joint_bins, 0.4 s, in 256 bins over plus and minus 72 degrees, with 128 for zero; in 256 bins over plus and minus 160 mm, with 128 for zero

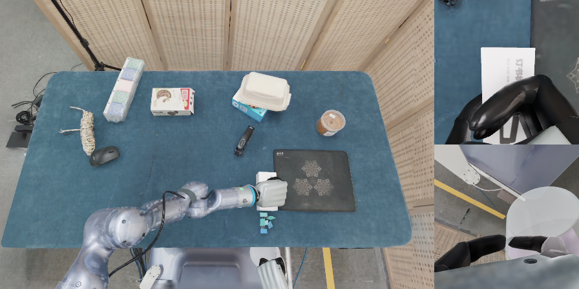R joints -19 -116 -16 -61 -102 80 -75, 109 -229 -67, 22 -32 -92, 83 56 0, 1, tips 5 101 102, -10 110 137, -18 87 88, -34 86 78, -50 86 70. L joints -96 -114 -8 -46 106 26 2, 352 -199 39, 21 0 -98, -1 -100 -1, 53, tips -8 91 121, 4 134 142, 15 84 91, 30 86 78, 46 87 67. Camera 226 -29 851, 34 0 -94, 1 -100 0

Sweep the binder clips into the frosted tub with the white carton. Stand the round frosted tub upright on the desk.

126 128 130 128 125 126 128 0 128 128 128 128 128 128 128 128 128 128 128 128 128 128 128 133 129 118 117 121 120 147 19 128 128 128 128 128 128 128 128 128 128 128 128 128 128 128
